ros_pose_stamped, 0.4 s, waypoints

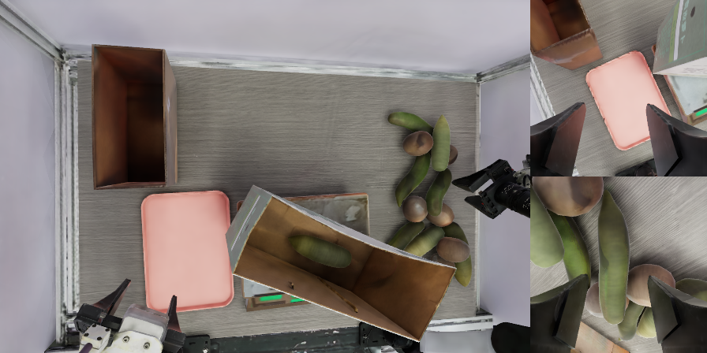R 410 -454 106, 30 -2 -95, -68 -71 -19, 63. L 284 290 381, 71 -29 -64, -38 -93 0, 65. Camera 455 204 852, -1 -17 -99, 0 -99 17
right_pose: {position: {x: 0.4099, y: -0.4543, z: 0.1056}, orientation: {x: -0.914, y: 0.377, z: -0.144, w: 0.046}}
right_gripper: {position: 0.0627}
left_pose: {position: {x: 0.2835, y: 0.2900, z: 0.3806}, orientation: {x: 0.888, y: -0.173, z: 0.419, w: 0.083}}
left_gripper: {position: 0.0648}

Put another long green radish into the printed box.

right_pose: {position: {x: 0.4142, y: -0.4369, z: 0.0348}, orientation: {x: -0.914, y: 0.372, z: -0.158, w: 0.045}}
right_gripper: {position: 0.0639}
left_pose: {position: {x: 0.2836, y: 0.2900, z: 0.3805}, orientation: {x: 0.888, y: -0.173, z: 0.418, w: 0.084}}
left_gripper: {position: 0.0650}
